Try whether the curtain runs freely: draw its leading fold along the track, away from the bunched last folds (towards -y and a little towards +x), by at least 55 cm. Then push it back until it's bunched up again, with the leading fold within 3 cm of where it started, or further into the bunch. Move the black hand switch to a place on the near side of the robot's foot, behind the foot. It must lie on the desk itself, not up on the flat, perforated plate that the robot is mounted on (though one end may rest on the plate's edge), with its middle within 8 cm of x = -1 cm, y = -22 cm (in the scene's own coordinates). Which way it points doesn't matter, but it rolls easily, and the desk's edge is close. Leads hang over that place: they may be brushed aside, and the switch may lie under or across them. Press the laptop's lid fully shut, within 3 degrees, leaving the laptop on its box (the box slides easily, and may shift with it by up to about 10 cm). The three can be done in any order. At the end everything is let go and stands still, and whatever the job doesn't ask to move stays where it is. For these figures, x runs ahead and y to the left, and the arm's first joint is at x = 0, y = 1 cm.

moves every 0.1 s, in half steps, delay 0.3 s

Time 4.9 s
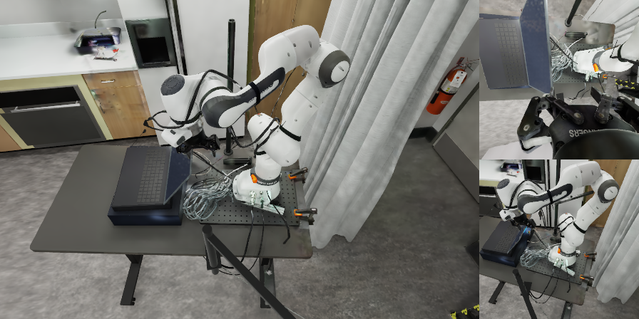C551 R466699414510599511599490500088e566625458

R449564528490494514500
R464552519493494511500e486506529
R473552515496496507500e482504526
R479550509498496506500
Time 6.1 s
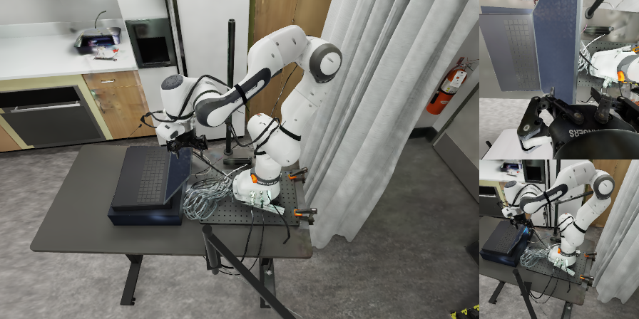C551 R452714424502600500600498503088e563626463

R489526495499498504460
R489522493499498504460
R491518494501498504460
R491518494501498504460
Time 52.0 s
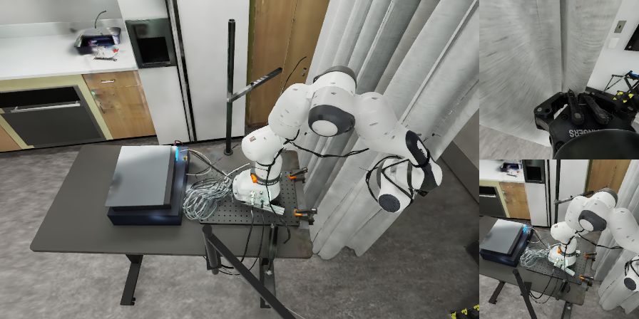C551 R687740420570541559562505422008e566627406

R468466603501480490493
R469466608501480490493
R472466596499482489493
R473466592499482489493
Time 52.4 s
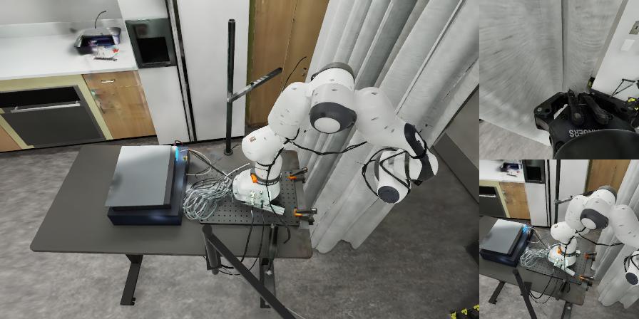C551 R685740433565541564569505428008e566626408

R474466582499484489493
R476466574499486489493
R478468566499488489493
R478468558501488490492
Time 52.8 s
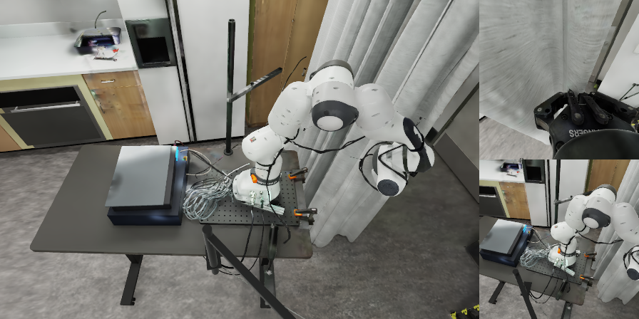C551 R683740444560540569574504433008e567626410

R479468552501490490493
R481470547501492490493
R481470547501492490493
R481470547501492490493
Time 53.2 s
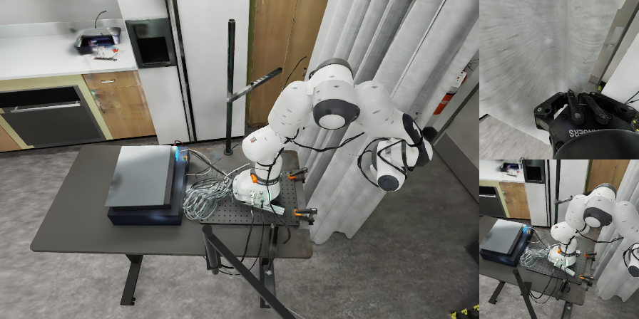C551 R682740451557540571577504436008e567626412

R481470547501492490493
R483470541501492490493
R484468535501494490493
R486470529501494490493
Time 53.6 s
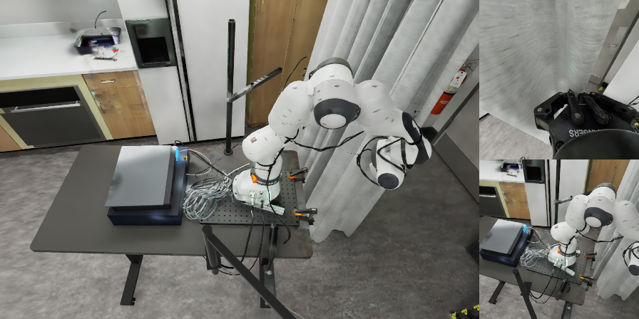C551 R681740454556540573578504438008e568626412

R486470527501496490493
R487470525501496490493
R487470525501496490493
R487470524501496490492
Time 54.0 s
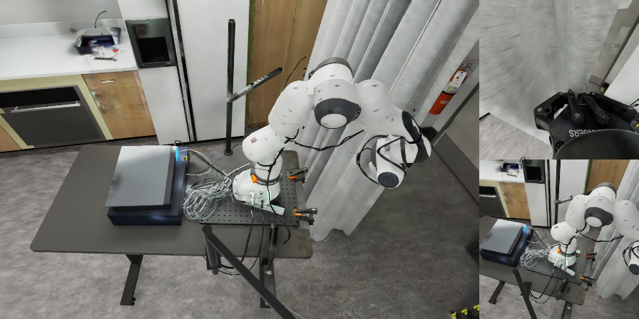C551 R681740455555540573579504439008e568625413

R491470516501496490492
R496472507500496492492
R502474501502498492492
R505480497
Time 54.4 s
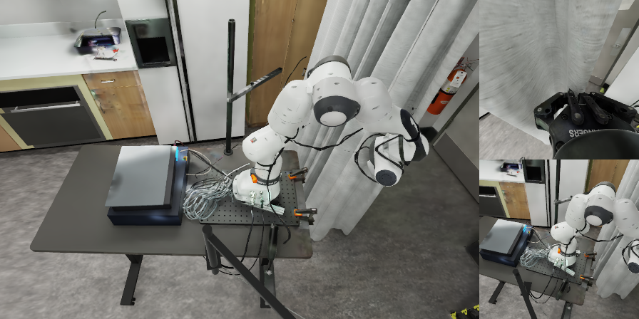C551 R680739458555540573579503439008e567625414

R507486498
R506492500
R506498502
R505502504
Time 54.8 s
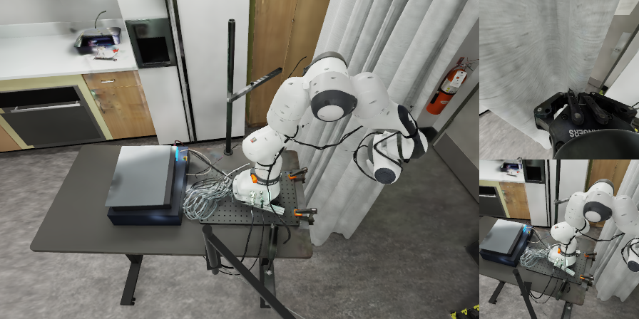C551 R679737458555539574580499440008e565623417

R503504503
R504506501501500502540
R504504501501500502540
R502510499499500504540
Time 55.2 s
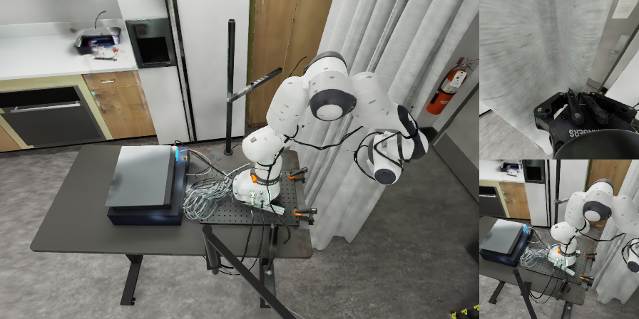C551 R679735458556538574580499440009e564623417

R496532484492502506540
R473508455490502508535
R452476431490502506526
R437442412490500506517
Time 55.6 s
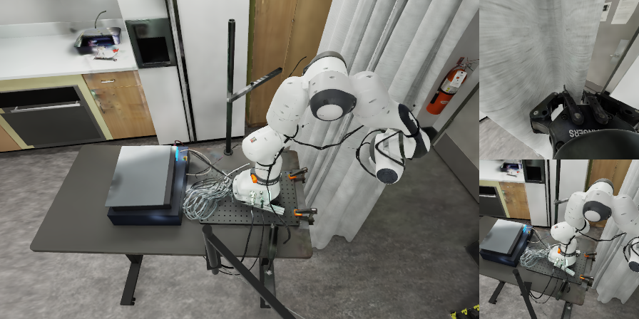C551 R681731461556533576581501441034e564623417

R422416406491500504508
R411406407488500505500
R406404412488500505500
R423436442488500507500
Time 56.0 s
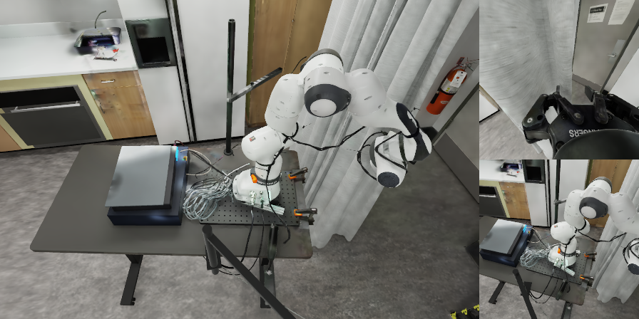C551 R679728454556533576580502440065e561621419

R443468466488500507500
R461494489490500506500
R471508498493498504500
R478512496495498503500
